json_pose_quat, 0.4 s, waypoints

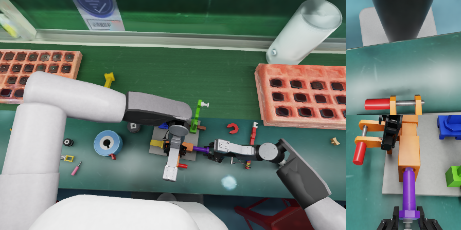R 259 -176 46, 9 71 -70, 99 -13 0, 26. L 238 -35 69, -26 3 -97, 13 99 0, 46. Camera 142 -32 841, 33 1 -94, 4 -100 0
{"right": {"position": [0.259, -0.176, 0.046], "rotation": [0.255, -0.694, -0.608, -0.290], "gripper": 0.026}, "left": {"position": [0.238, -0.035, 0.069], "rotation": [0.130, -0.066, -0.989, -0.007], "gripper": 0.046}}

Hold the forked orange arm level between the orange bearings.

{"right": {"position": [0.260, -0.170, 0.046], "rotation": [0.256, -0.693, -0.608, -0.291], "gripper": 0.010}, "left": {"rotation": [0.130, -0.067, -0.989, -0.007], "gripper": 0.030}}
